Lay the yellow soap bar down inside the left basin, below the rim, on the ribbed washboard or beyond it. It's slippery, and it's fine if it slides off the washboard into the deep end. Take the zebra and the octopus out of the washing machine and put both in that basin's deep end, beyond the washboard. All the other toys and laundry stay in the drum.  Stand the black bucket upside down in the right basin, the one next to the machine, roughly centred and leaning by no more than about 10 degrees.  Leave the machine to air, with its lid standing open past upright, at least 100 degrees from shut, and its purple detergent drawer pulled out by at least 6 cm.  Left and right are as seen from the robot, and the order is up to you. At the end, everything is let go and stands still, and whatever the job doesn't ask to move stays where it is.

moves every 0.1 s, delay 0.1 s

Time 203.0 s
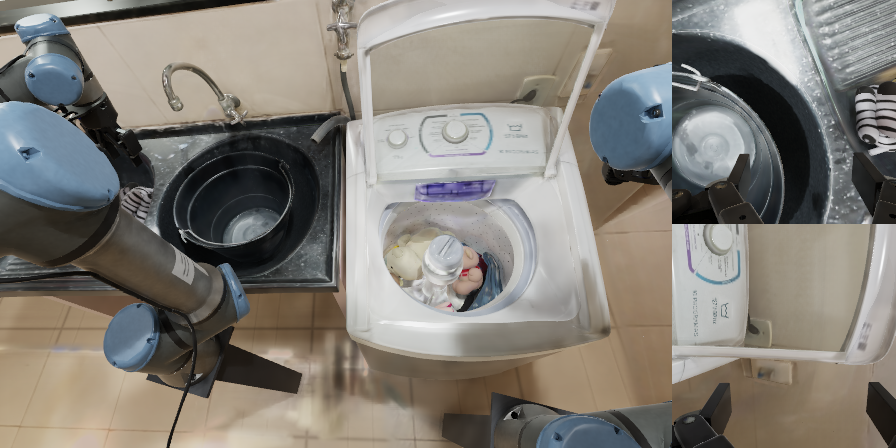C561 R595613353504547588502412547088 L351653386490598482409498541070

L591480478503509497500
L590484477502508497500
L590489477501508497500
L591491476501508498500
L593496476501508498500
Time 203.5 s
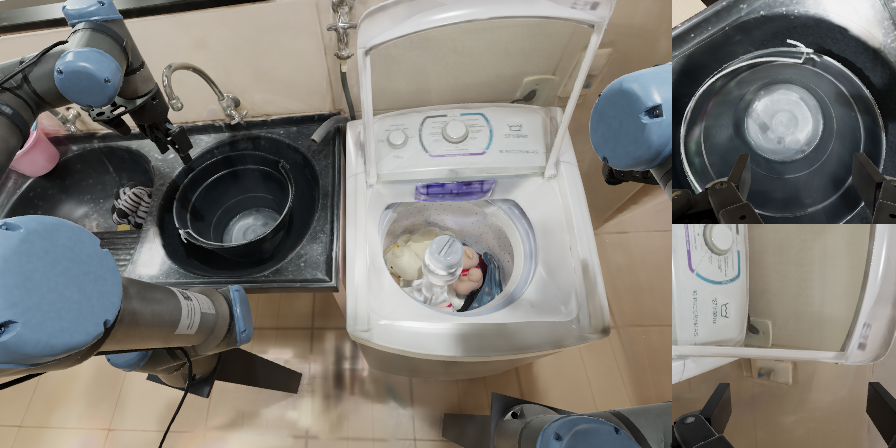C561 R595613353504547588502412547088 L392645377493599487415501553070

L594498476501508498500
L594503477500507499500
L593506479500506500500
L593512481499504500500
L593515482
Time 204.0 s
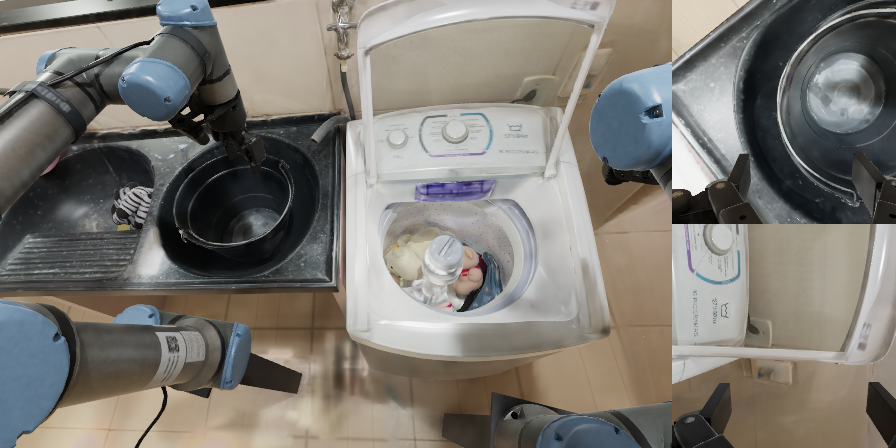C561 R595613353504547588502412547088 L434646367493599489421501562070

L592522482499501501500
L591526483
L588534482499500502500
L586538482
L582545480499499502500
